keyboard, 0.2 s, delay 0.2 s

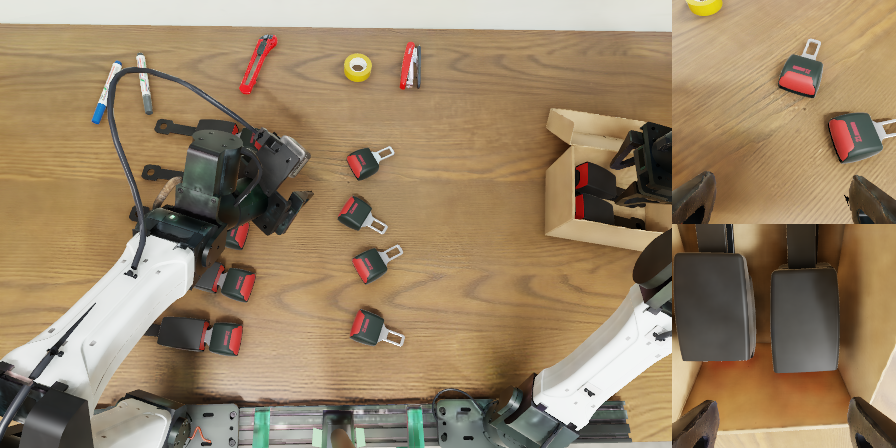R 472 655 302, -18 98 -2, -14 -4 -99, 61. L -48 653 294, 54 64 55, 71 0 -70, 67. Camera 788, 3 94 33, 100 -3 0

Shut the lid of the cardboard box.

L> x1
